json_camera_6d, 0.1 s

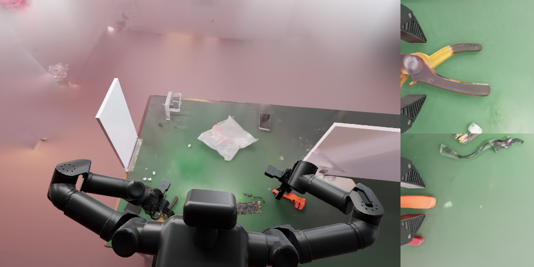R 426 326 1255, -3 56 83, 49 -71 50, 40. L -194 411 1182, -3 56 83, 92 34 -19, 79. Camera 1222, 3 -57 -82
{"right": {"position": [0.426, 0.326, 1.255], "rotation": [-0.871, -0.420, 0.255, 0.491, -0.711, 0.504], "gripper": 0.040}, "left": {"position": [-0.194, 0.411, 1.182], "rotation": [0.388, -0.755, 0.529, 0.921, 0.338, -0.194], "gripper": 0.079}}

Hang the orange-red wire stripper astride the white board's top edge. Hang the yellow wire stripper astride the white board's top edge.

{"right": {"position": [0.426, 0.326, 1.255], "rotation": [-0.870, -0.421, 0.255, 0.491, -0.711, 0.503], "gripper": 0.000}, "left": {"position": [-0.195, 0.412, 1.182], "rotation": [0.386, -0.752, 0.534, 0.922, 0.329, -0.203], "gripper": 0.038}}
